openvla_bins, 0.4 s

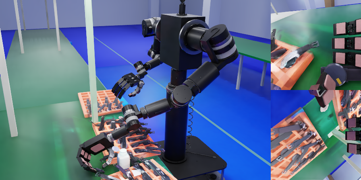R -76 42 2163, 13 86 -49, -96 -2 -28, 80, tips -30 90 162, -5 172 196, -10 197 172, -7 217 144. L -202 427 1488, -1 92 39, 81 -22 55, 45, tips -23 -98 158, -30 -142 158, -36 -165 135, -35 -182 107. Camera 945, 0 -94 -34

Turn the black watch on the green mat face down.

128 128 128 128 128 128 175 128 128 128 128 128 128 128 128 128 128 128 128 129 131 127 122 125 131 92 128 128 128 128 128 128 128 128 128 128 128 128
